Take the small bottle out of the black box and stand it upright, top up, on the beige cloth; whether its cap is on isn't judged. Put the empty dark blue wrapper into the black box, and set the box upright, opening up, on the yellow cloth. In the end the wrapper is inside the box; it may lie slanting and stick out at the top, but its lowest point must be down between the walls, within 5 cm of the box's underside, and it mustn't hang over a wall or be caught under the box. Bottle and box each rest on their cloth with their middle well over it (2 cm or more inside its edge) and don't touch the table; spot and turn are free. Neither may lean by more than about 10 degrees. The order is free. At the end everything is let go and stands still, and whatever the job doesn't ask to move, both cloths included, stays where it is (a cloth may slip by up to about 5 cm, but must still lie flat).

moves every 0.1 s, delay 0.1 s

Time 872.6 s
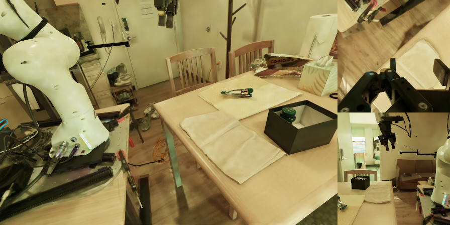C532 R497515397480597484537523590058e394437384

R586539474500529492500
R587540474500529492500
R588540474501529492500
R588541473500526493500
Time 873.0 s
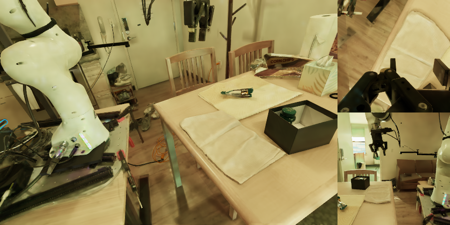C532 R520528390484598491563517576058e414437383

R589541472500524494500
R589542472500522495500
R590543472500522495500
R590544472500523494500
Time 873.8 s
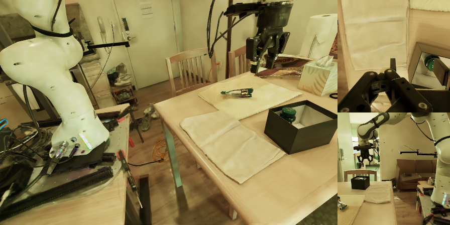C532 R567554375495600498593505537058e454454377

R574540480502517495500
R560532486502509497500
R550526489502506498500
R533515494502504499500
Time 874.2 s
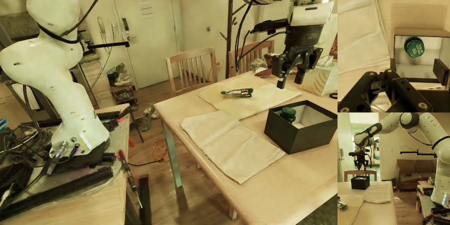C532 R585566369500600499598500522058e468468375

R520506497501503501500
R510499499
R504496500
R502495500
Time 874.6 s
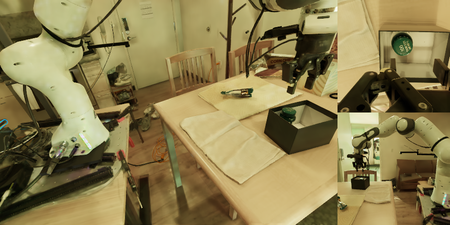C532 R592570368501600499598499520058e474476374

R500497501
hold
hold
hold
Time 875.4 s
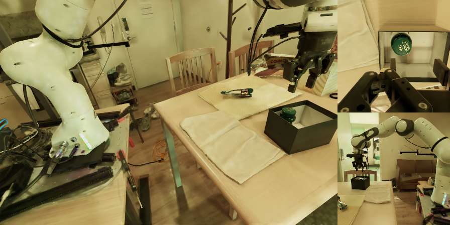C532 R592569368499600500598501519058e475478374

hold
R496510501
R493521502
R491537502
R492550502
R495553502
R497551501
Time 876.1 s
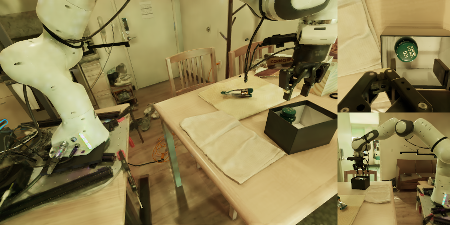C532 R590578368497600500598503519058e476479374

R497540501
R496530501500499497500
R497517501500499497500
R498507501500499497500
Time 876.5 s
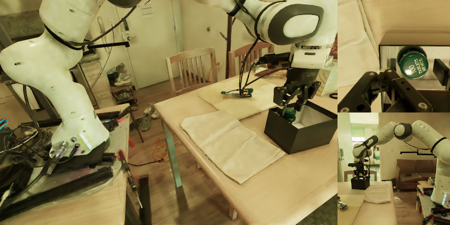C532 R589591369497600500598503519058e477483374

hold
hold
hold
R498500500
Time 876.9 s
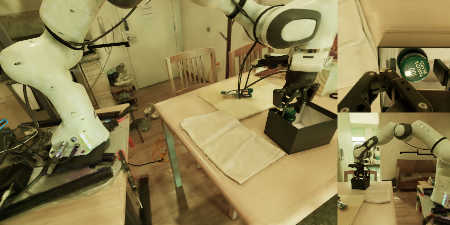C532 R589592369499600500598501519058e478483374

R496499500500500499460
R496497500500500500460
R497497500500500500460
R498497500500500500460
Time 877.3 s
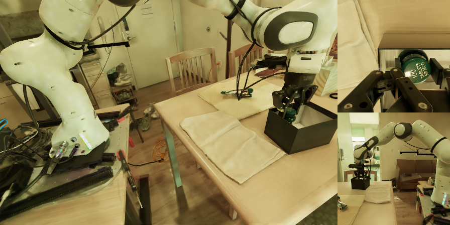C532 R589592369500600500598500519043e477482374

R500482499500500500460
R501466499500500500460
R502440498500500500460
R500421499
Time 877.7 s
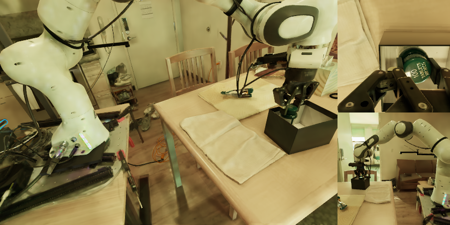C532 R589587369501600499598499519041e475479374

R498420499
R499428499
R499456499
R500481499
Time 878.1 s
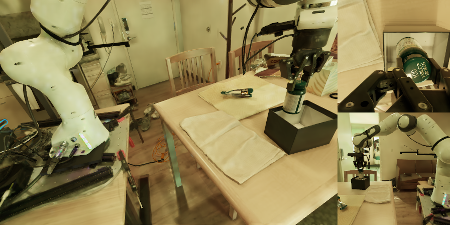C532 R589565368502600499598498519041e471471375

R501498499501499503490
R502505499501499503490
R503505499
R505503499
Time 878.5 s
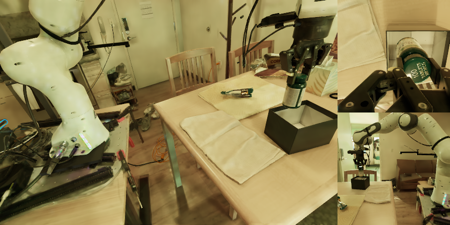C532 R588562368501600499598500519040e470470375

R507500499
R508497499
R506495499
R504496500
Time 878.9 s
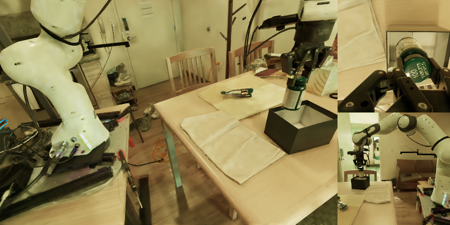C532 R588563368499600500598501519040e471472375

R501497500
hold
hold
R498501501
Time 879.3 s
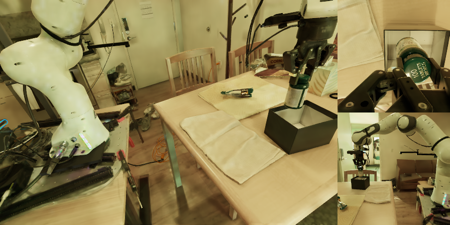C532 R589562368500600500598500519040e471472375

R498501501
R498501501
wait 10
R486498499500496499490
R472498499500492499490
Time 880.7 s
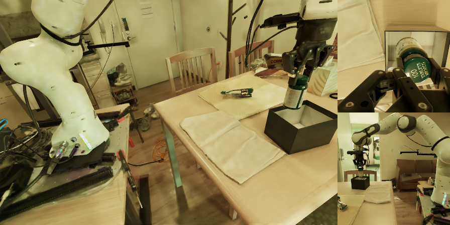C532 R589562368499600500598501520040e471472375

R449498499500485499490
R430496499500480499490
R414499499499475499490
R405503499499472499490
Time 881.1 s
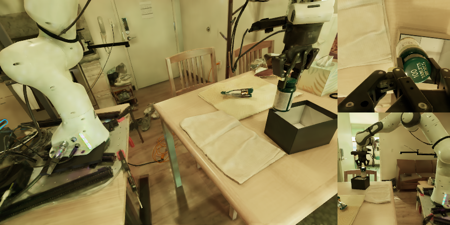C532 R578563368499600501594501533040e464463374

R406517500499472499490
R411531499499472498490
R430545499499480498490
R447554498499488498490
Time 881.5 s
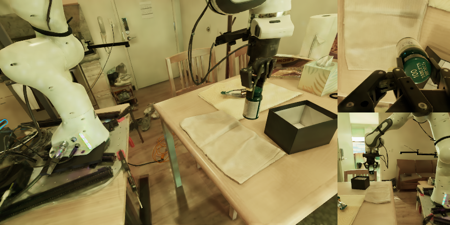C532 R554569368498600501582501557040e449450374

R469553498499494498490
R486549498499497497490
R499539497499498497490
R507532496498498497490
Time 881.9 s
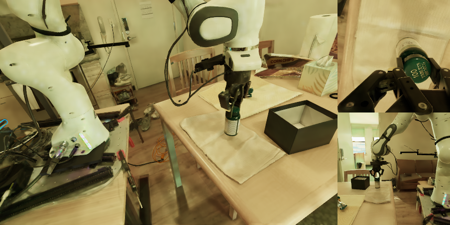C532 R541585369498600501579501562040e447449374

R510520495498498498490
R512511494498498498490
R512504494498498498490
R513501493498498498490
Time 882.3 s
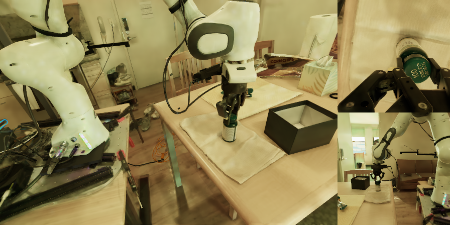C532 R540592369498600502578500562040e450451373

R513500493498498498490
R512500493498499498490
R511501494
R509502495
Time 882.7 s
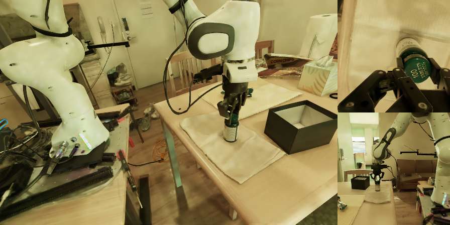C532 R541591369499600501578500563040e451451373

R506502497
R503502499
hold
hold
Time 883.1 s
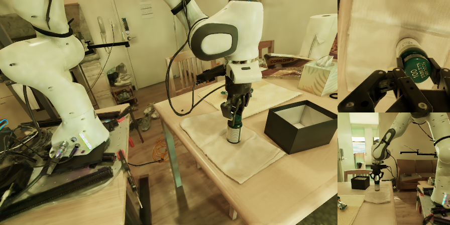C532 R543592367500600500578500563040e452452373

hold
R499499502
R499499502
R499499501
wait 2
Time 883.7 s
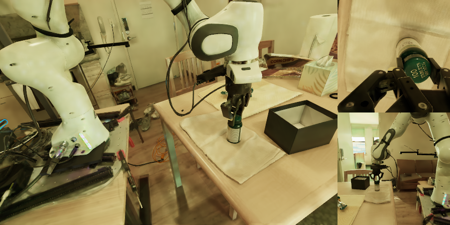C532 R543592368500600500577500563040e452452373

hold
hold
R499499500500500500528
R499498501500500500528
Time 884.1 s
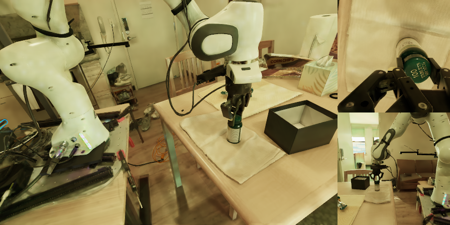C532 R543592368500600500578500563040e452452373

R499498500500500500528
R499498500500500500521
R499498500500500500512
hold
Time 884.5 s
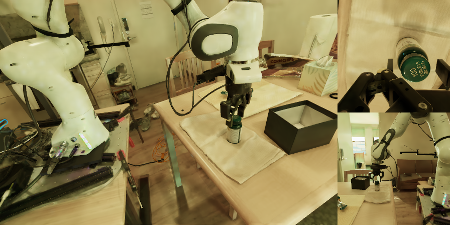C532 R543592368500600500578500563067e452452373

hold
hold
hold
R498500500
R498501500
R498501500
R498501500
R498501500
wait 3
R500484501500498501500
R501468503501496501500
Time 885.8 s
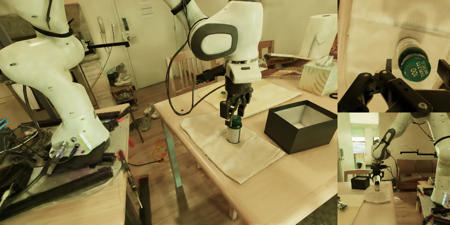C532 R543592368500600500578500563068e451452373

R511457525502490504500
R522452547504484506500
R535463571505482506500
R543477584506483506500
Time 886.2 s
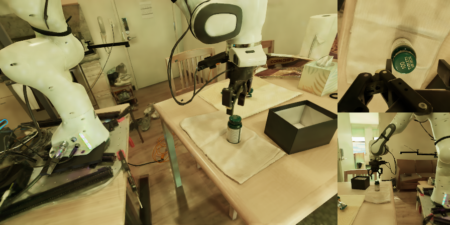C532 R545581374497600500573502569068e449450375

R546493589507484506500
R550506588507485506500
R553513587507487507500
R555516586507487507500
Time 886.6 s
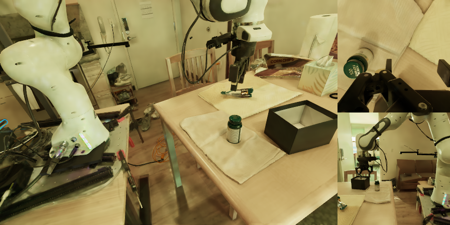C532 R555574399493600502560502580068e454454381

R556517586506488507500
R557518586506489506500
R553520578505489506500
R550522570505489506500
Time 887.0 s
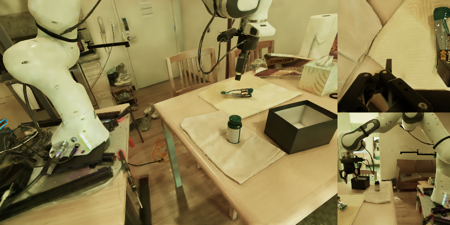C532 R566576425488599505550501587068e467467388

R542526552504490506500
R536529537504490505500
R527525519504493504500
R520520508504496502500
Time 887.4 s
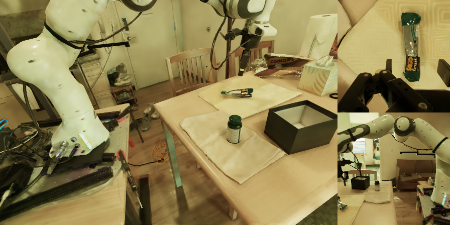C532 R575580442483598505542502591068e476485397

R514513501504497501500
R510507499503498501500
R506504499503498502500
R504504499502498502500
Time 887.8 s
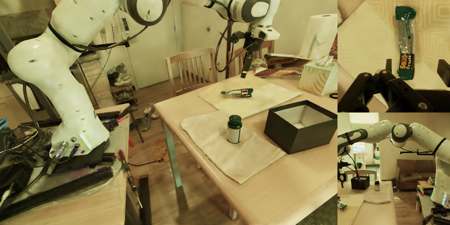C532 R578583443482598506540502591068e479493398

R505505499
R506504499
R505501499
R503498500
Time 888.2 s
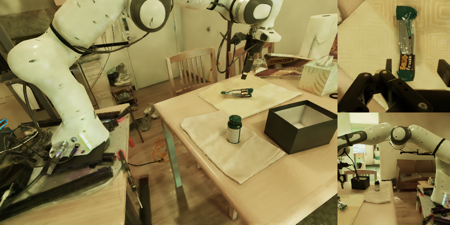C532 R578585443480598507539501592068e480497398

R501496500
R499496501
R498498500
R498499500
